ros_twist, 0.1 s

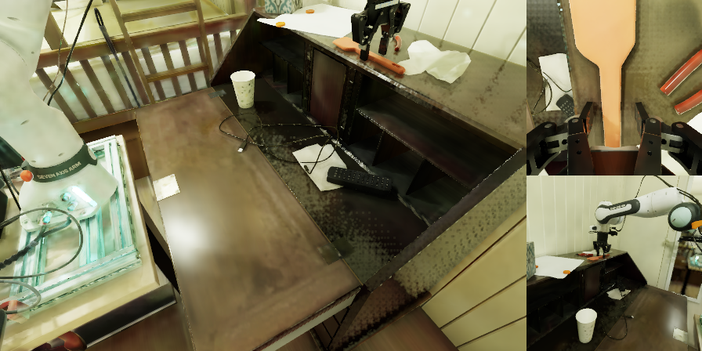R 750 -163 271, 3 -4 -100, 100 -7 4, 51. Camera 230 -622 534, 28 64 -72, 89 -46 -7

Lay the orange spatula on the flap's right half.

twist: {linear: {x: 0.000, y: 0.000, z: 0.000}, angular: {x: 0.00, y: 0.00, z: 0.00}}
gripper: {position: 0.050}
